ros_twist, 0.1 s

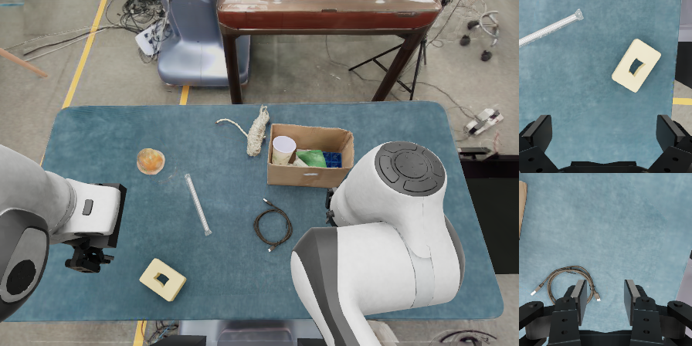R 361 -186 270, 1 -1 -100, -97 -23 -1, 32. L 333 255 319, 1 1 -100, -100 -3 -1, 85. Camera 235 -34 863, 39 1 -92, 2 -100 -1

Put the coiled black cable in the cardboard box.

right_twist: {linear: {x: 0.048, y: 0.106, z: -0.087}, angular: {x: -0.01, y: -0.01, z: 0.46}}
right_gripper: {position: 0.032}
left_twist: {linear: {x: 0.000, y: 0.000, z: 0.000}, angular: {x: 0.00, y: 0.00, z: 0.00}}
left_gripper: {position: 0.085}
